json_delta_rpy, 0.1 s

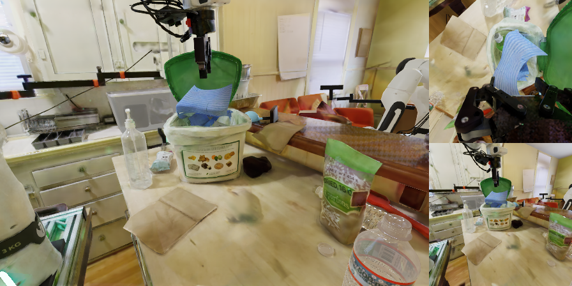R 526 86 356, 8 10 -99, 50 85 13, 89. Camera 285 -506 371, 38 86 -34, 91 -41 -4

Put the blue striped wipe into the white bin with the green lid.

{"done": true}
